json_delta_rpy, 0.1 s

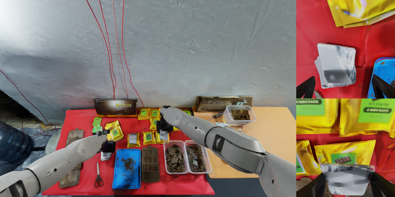R 531 -76 59, -17 -1 -99, 3 -100 0, 60. L 415 295 50, 0 0 -100, 1 -100 0, 79. Base. Camera 160 58 1018, 56 -3 -83, -1 -100 2

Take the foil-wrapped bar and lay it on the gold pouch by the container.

{"right": {"position": {"x": 0.5, "y": -0.5, "z": -0.6}, "rotation": {"roll": 0.1, "pitch": -0.1, "yaw": -0.1}, "grip": 0.54}, "left": {"grip": 0.89}}
